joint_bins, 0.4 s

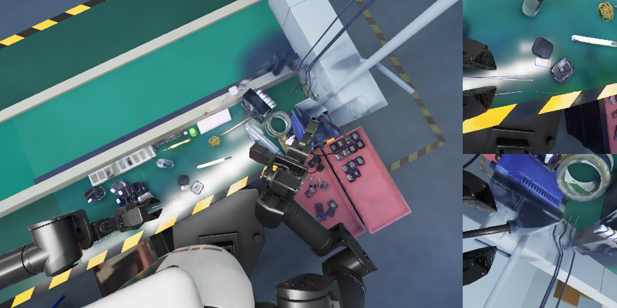R joints 8 -40 27 -127 120 63 88, 396 -416 206, 62 -62 -48, 58 -5 81, 51. L joints -47 84 -86 -151 45 51 -4, 187 167 65, 9 -41 -91, -98 -22 1, 23. Camera 281 -134 902, 9 0 -100, -11 -99 -1

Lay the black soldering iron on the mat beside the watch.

134 135 125 142 148 106 119 137 128 128 128 128 128 128 128 65
